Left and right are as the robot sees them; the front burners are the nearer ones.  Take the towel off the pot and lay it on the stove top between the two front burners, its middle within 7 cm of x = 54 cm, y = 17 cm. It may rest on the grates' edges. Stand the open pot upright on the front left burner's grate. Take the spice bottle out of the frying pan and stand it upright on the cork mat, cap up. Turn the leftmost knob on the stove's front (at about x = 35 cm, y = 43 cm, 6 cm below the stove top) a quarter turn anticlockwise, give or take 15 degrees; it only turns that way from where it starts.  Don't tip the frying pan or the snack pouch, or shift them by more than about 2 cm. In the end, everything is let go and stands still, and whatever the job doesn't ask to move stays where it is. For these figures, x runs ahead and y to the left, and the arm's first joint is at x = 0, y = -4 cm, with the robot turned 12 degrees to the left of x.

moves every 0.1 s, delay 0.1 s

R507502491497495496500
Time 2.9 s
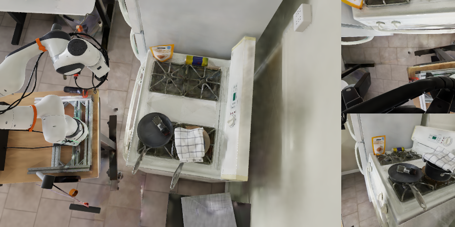C574 R421791387508597522485523404088e308739322

R514504481493490493500
R525507467488483488500
R533509458486478484500
R537511453484474482500
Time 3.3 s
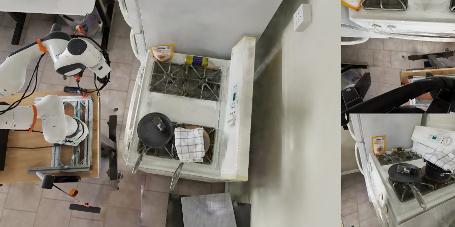C574 R424792382513598516496516401088e308739322

R538511451483473481500
R537511450483472480500
R535510450482472480500
R533509449482472479500
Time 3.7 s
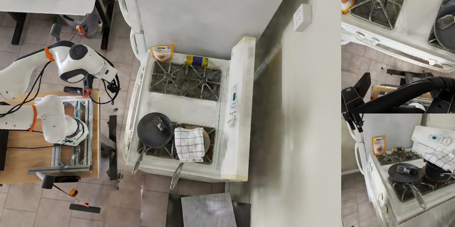C574 R438796366529596503527495404088e307739321

R532509449482471479500
R532508449482471479500
R531508449482471479500
R531508450482472480500
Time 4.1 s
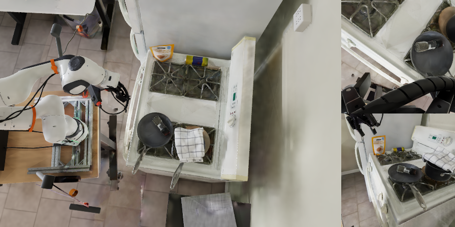C574 R448798354545589497547474415088e305741319

R531508450482472480500
R532508450482472480500
R532508450481472479500
R532508450481472479500
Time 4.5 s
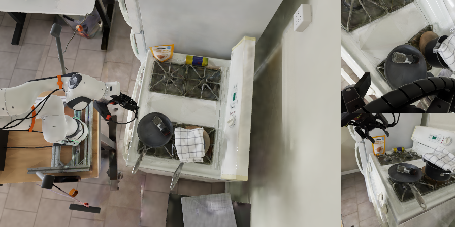C574 R460801337564577498561448440088e305742316

R533509452481472480500
R534510453481472481500
R536511453481472481500
R539511453480473481500
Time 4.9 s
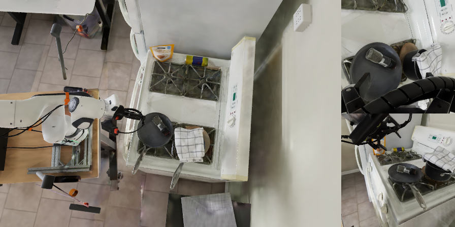C574 R469803322578562506560426469088e312739310

R541512456480472481500
R553517464481474483500
R566520468481475483500e602499433
R574523479484480486500e612499452
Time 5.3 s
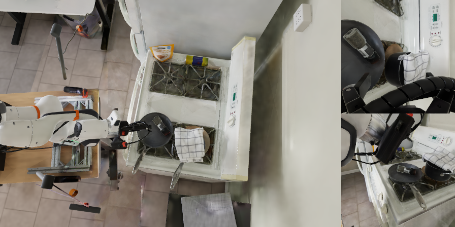C574 R479808311585550518551414494088e329736296

R579526488486485489500e616501469
R575525496488490492500e605502486
R569521502490494494500e592503498
R551510502492497495500e564501505
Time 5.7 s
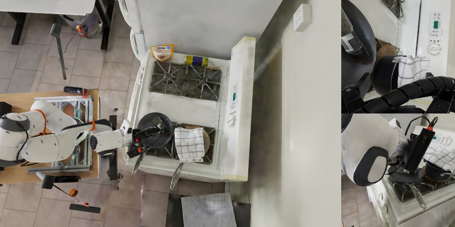C574 R496817309585546524546411506088e351737286

R534500500494499496500
R517494496496500496500
R509493491497501497500
R505495491498501497500
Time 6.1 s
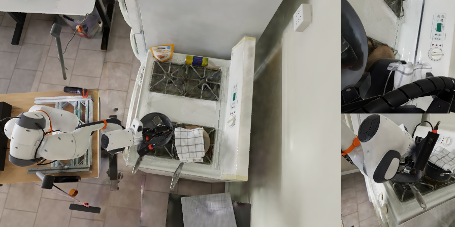C574 R503819311586546524545411510088e363738286

R505495493498500497500
R504495496
R504497499
R502498501
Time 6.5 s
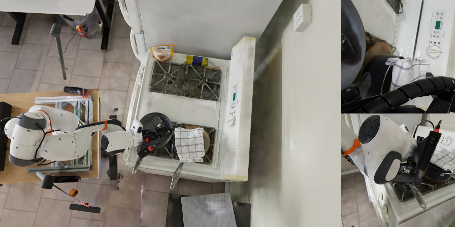C574 R504818309587544523543410512088e363738286

R501499501
hold
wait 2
R507504502
R514507504
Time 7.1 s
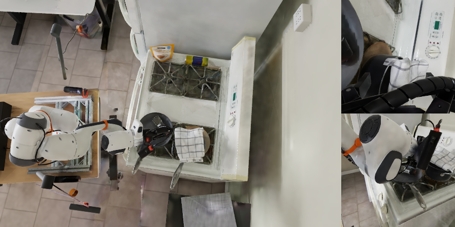C574 R504817309587544523542410512088e364738286

R523511507
R529512510
R529511510
R527510509
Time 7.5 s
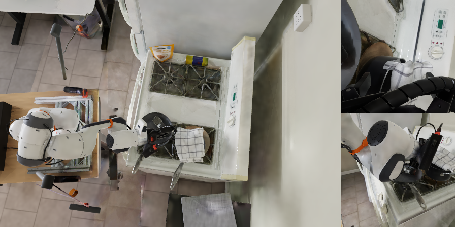C574 R511821311587545522543411513088e371739287

R521508506
R517506504e514514485
R512504502e508512484
R508502501
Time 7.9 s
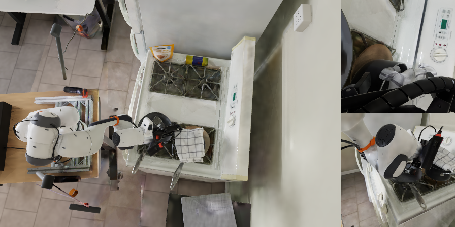C574 R516823312587545521543411513088e377741287

R505501501503499499460
R504500501502499500460
R503499501502499500460
R503499501502499500460
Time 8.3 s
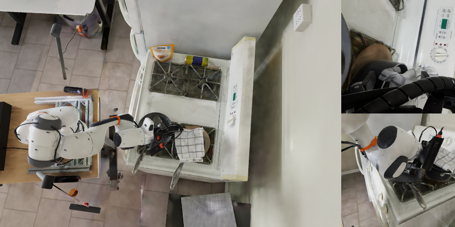C574 R517824312587545522543410513067e377742285

R502499502502499500460
R502500502501499500460
R500501501501500500460
R499502500500500501460
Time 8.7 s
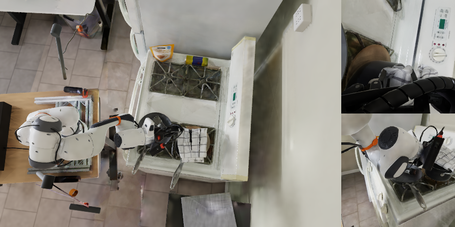C574 R517823313587543523542410511038e378743284

R499501500500500501462
R499501500499500501462
R499501500499500501462
hold
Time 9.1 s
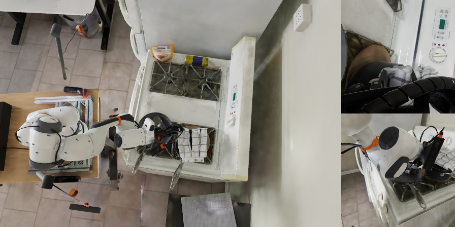C574 R518823313587544523542410511038e377744283

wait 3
R498490499
R498478499
R497462498
R496450497499501501490
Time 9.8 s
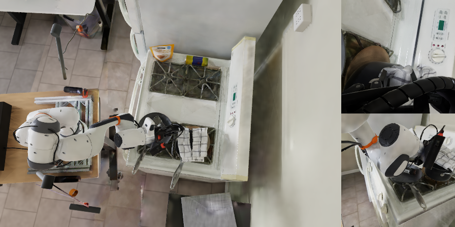C574 R517819313586544524543410512038e373742283

R493443496499501503490
R491442495498502505490
R490444494498502505490
R490447495498502505490
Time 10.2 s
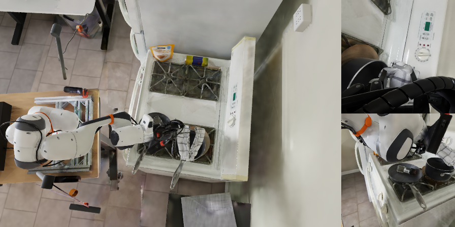C574 R516802312585548523546412513038e362739284

R491454497499501505490
R491458498501501504490
R493472499
R495485499
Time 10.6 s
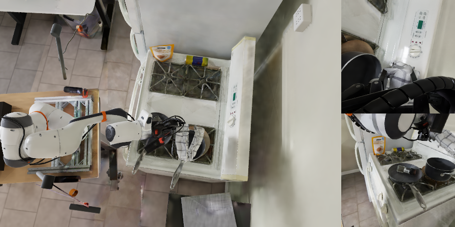C574 R514788311583552521550414515038e353737285

R496496500
R497501502
R498502502
R498502503
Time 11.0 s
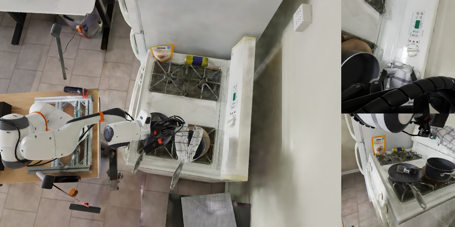C574 R513787311583552522550414514038e351738284

R499502502
R499502501
hold
hold
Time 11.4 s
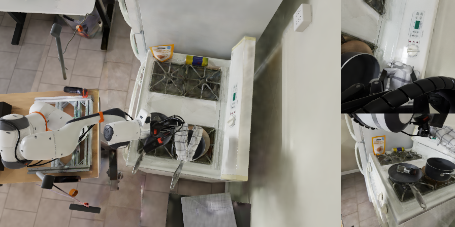C574 R513787311583552522550415513038e351738284

hold
hold
hold
hold
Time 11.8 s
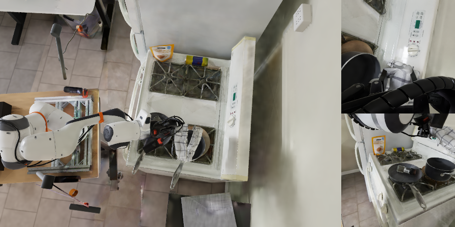C574 R513787311583552522550415513038e351738284

hold
hold
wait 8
R500499506501506500490
R500499512502513501490
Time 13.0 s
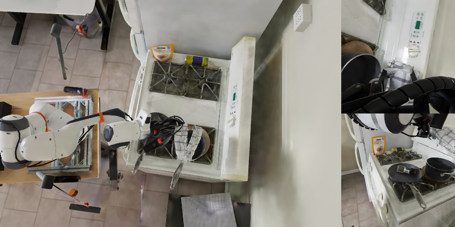C574 R513787312583552522550414512038e350737287

R499496517503520501490
R501508516502521503490
R504515512501521504490
R507527509502520505490
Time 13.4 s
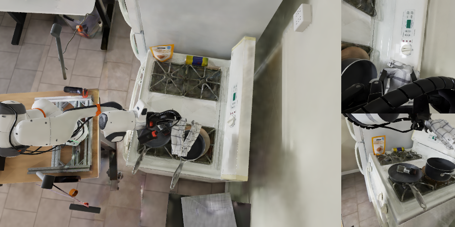C574 R511780318586549514549413502038e348732298

R507527502502516505490
R506523501503516504490
R505521502504518504490
R504516507505521504490
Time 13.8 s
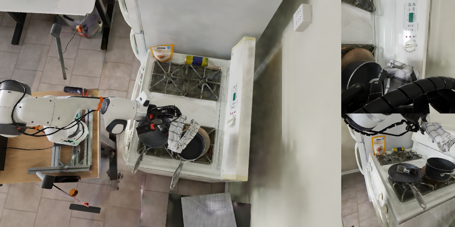C574 R511783322586551502551414494038e350727316

R505516507505521504490
R506517511507527505490
R506515514508533505490
R505512518509537504490
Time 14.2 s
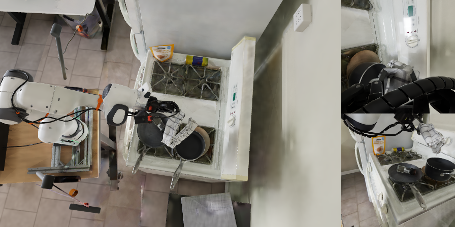C574 R510786329582555485551417477038e350727328

R503508521509538503490
R501512523509539503490
R502519523509539503490
R504531527510538504490
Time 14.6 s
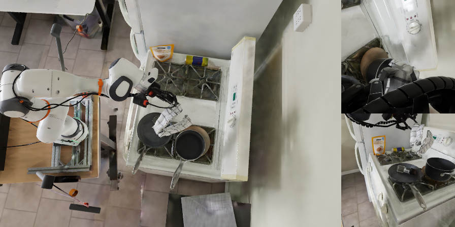C574 R508785338572557460539420455038e353727334

R507542533511537504490
R509550536512537505490
R510554538513538506490
R510556539513538506490
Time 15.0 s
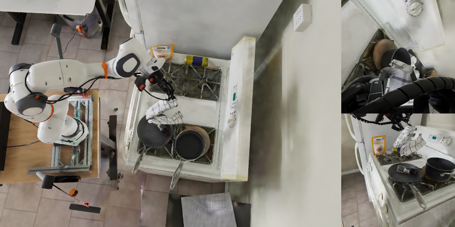C574 R506791347557560444523423440038e363728335

R510557541513538506490
R510570540512535507490
R509582538511531507490e595553514
R509594530508523508490e579551512
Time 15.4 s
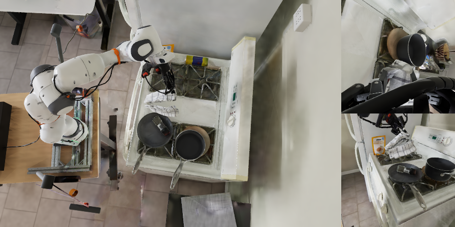C574 R507802359537566435501430429038e385735337

R509600521506515507490
R509596512503510506490
R506590508502507505490
R505577507501505504490
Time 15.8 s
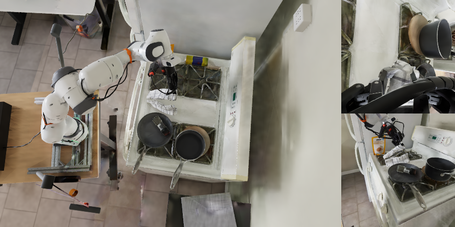C574 R509829366525571434493433426038e403747340

R505568507502503503490
R504555505502503502490
R503546504502503502490
R501534502502503502490
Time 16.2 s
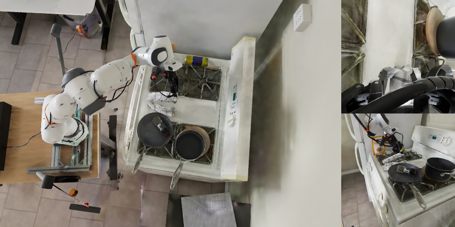C574 R511842368524571434493433426038e409752341

R500526501502502502490
R499521499501502502490
R499519498501502503490
R498519498501502503490
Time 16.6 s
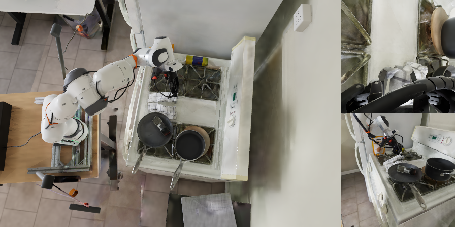C574 R511845369525571434493433426038e410754342

R498519498501502503490
R498518499501502503490
R499513500501502502490
R499507501
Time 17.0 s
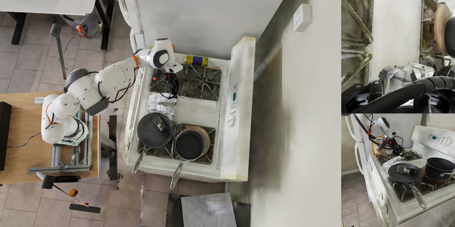C574 R511849368523571434493433426038e411755342

hold
R499498501
R498497500
R497497500
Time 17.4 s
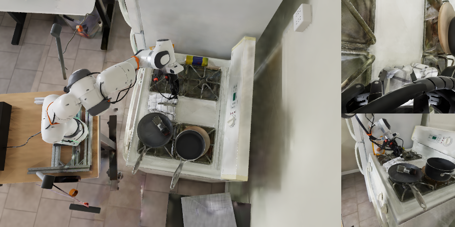C574 R512850369522572434493434425038e412757342

R496498500
R496498500
R497498499
R497498499
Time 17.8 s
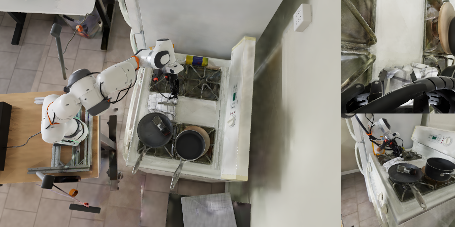C574 R511850369522572434493434425038e412757342

R498498498
R498498498
R498497498
R498498498
R498498498
R499499499
hold
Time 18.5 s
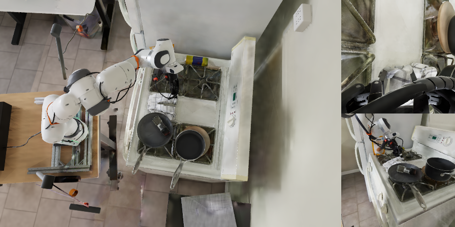C574 R511850369521572434493434425038e412757342

hold
hold
R499500499500500500522
R499501499500500500522
R499501499500500500522
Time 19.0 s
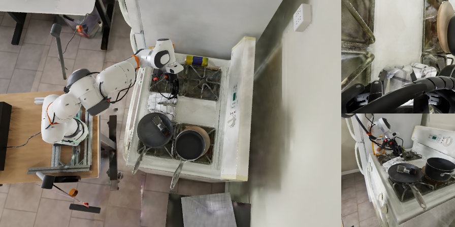C574 R511850369521572434493434425044e412757342

R499500500500500500516
R499500500500500500507
hold
hold
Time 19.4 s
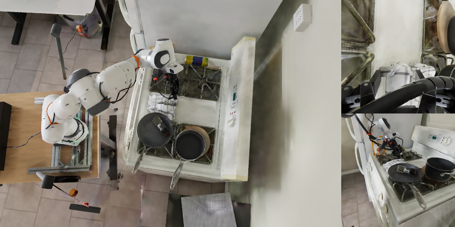C574 R511850369521572434493434425060e412756342

hold
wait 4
R497487510
R493474521501499500500
R492449522504496500500
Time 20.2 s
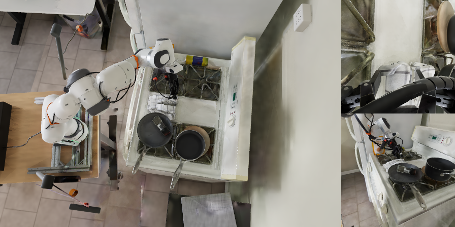C574 R510848370521572434493434425060e410755342

R493429518507493501500
R499418494511488502500
R505417469514485502500
R511430444517482502485
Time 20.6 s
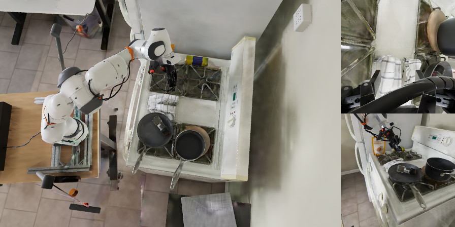C574 R508826374525579444500442419060e401746338

R514443428517480501485
R516464418516480501488
R516479414515481500500
R517492415514481500500
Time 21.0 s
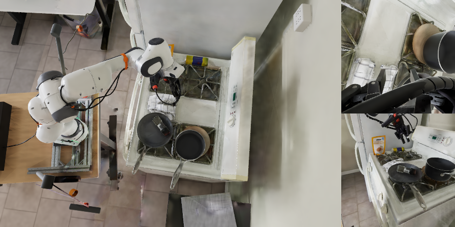C574 R514811351530589465515459410045e386735328

R519498416513482499500
R521500417513482498500
R524499418513482498500
R525498418513482498500
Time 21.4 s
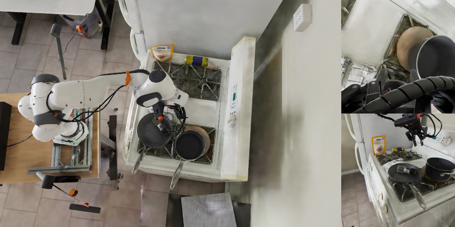C574 R517812328533593482528472408045e380732323

R528496418513483498500
R532497420514482498500
R538497420515482498500
R541500420515482499500e545533448
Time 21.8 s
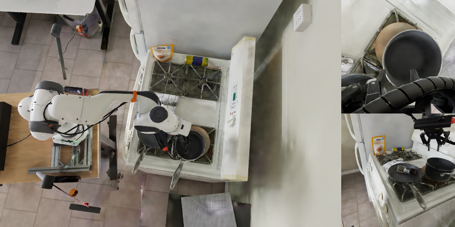C574 R520812302534594499541484410045e381733315

R543503419516482499500e552543442
R545517436514484499500
R548532453512486499500
R544541477508490499500
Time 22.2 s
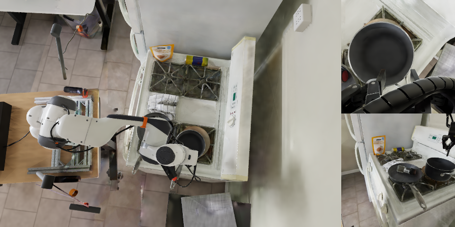C574 R526813279532593516553496415045e390741303

R539544492506493499500
R530530499503496498500
R523515499501497498500
R518503495499498497500
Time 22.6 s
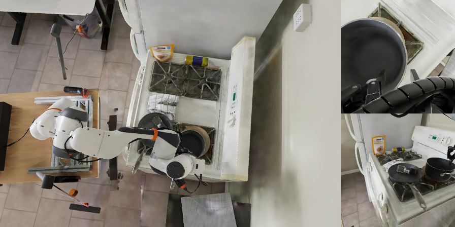C574 R533825277530592524558503418045e399749295

R515498492498498497500
R513499491498498497500
R512501491498498498500
R511503492
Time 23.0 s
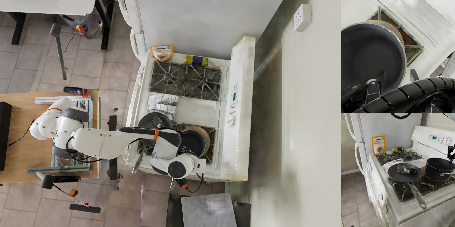C574 R535824278531592524558502419045e400751295

R508505494
R505504496
R502502498
hold
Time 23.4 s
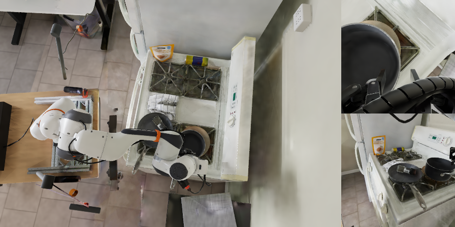C574 R537826276531592524560501420045e402753294

R499498500
R498498500
R497499500
R497500500
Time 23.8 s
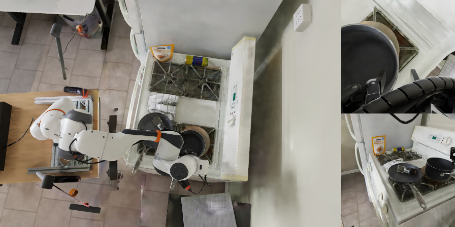C574 R538826276532592524560500420045e402753294

R497500500
R497500501
R497499501
R497499501
R497499501
R497500501
R497500501
R497500501
R497499501
R497499501
R498500500
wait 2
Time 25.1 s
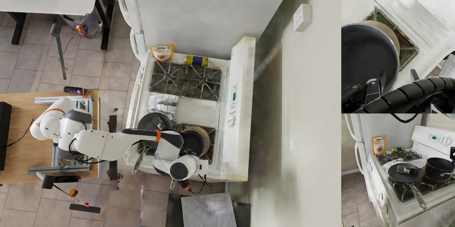C574 R537825276531592524560500420045e402753294

hold
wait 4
R503506502
R505513503
R508520505
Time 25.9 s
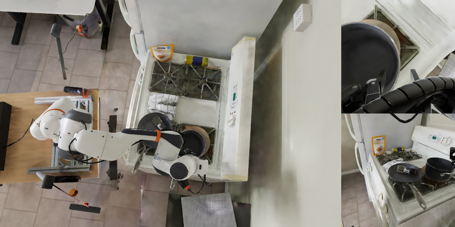C574 R537826276531592524560501420045e402753294

R512525506
R516526505
R518526504
R517522502
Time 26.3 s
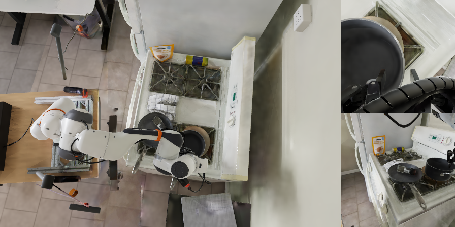C574 R537831278529593524560502420045e403754294

R516518501
R514512500
R513508499500502498500
R512505499500502498460
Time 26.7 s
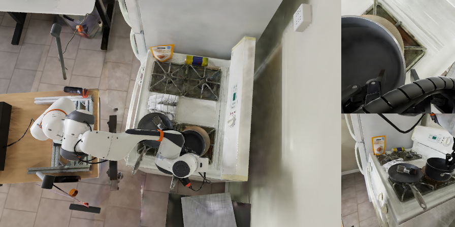C574 R538836279529593524560502420045e404755294

R512504498500502497460
R512504498500501497460
R512504499500501498467
R510505500500501498477
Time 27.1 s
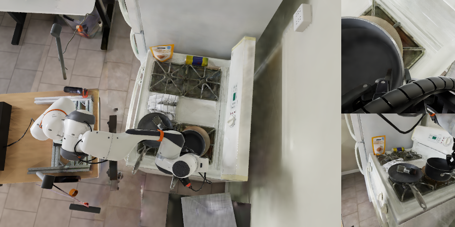C574 R539836278531592524560501420014e405756294

R508503500500501499486
R505502501500500500493
R503502500501500500494
R503502500501500500494
